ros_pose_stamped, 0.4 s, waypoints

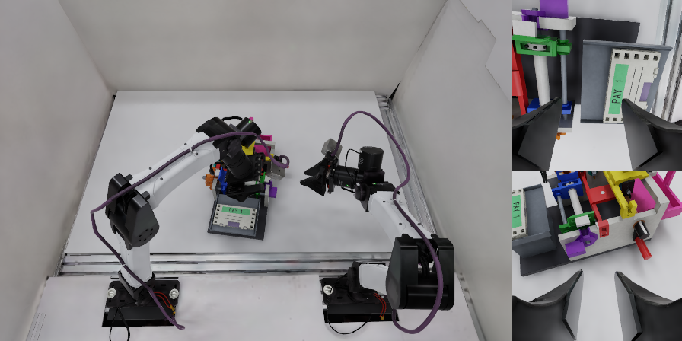R 292 -168 162, 39 89 -25, 91 -41 -5, 32. L 253 14 167, -8 -38 -92, -100 6 6, 65. Camera -170 -14 946, 53 -1 -85, -1 -100 0
right_pose: {position: {x: 0.2922, y: -0.1682, z: 0.1621}, orientation: {x: -0.672, y: -0.416, z: -0.504, w: 0.348}}
right_gripper: {position: 0.0322}
left_pose: {position: {x: 0.2526, y: 0.0143, z: 0.1668}, orientation: {x: 0.675, y: -0.711, z: 0.110, w: 0.163}}
left_gripper: {position: 0.0649}

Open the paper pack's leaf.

right_pose: {position: {x: 0.2756, y: -0.1645, z: 0.1613}, orientation: {x: -0.627, y: -0.446, z: -0.517, w: 0.376}}
right_gripper: {position: 0.0328}
left_pose: {position: {x: 0.2160, y: 0.0285, z: 0.1597}, orientation: {x: 0.662, y: -0.743, z: 0.058, w: 0.080}}
left_gripper: {position: 0.0655}
